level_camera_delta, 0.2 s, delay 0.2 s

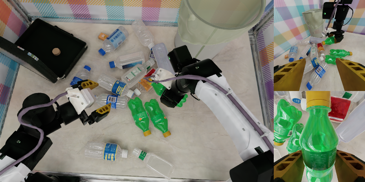R 130 650 194, -14 99 7, 53 2 85, 58. L -110 531 152, 76 33 56, 56 8 -82, 71. Camera 753, 0 95 30, 100 0 0

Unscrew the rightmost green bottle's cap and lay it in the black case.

R472463501512457512492 L500500500500500500501
